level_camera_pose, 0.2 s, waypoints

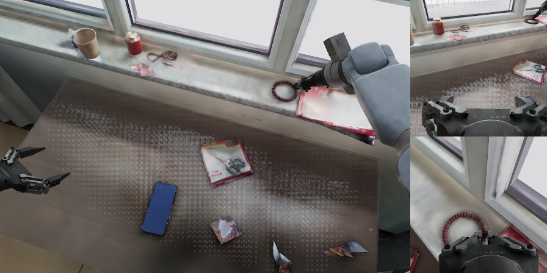R 288 731 591, -25 85 47, 89 0 46, 9. L -369 666 303, 53 59 61, 76 -1 -65, 103. Camera 916, 0 87 49, 100 0 0
R572683398475585547589500546009 L408666326553559561576499435103

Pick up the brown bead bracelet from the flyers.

R571679396476585547589501546000
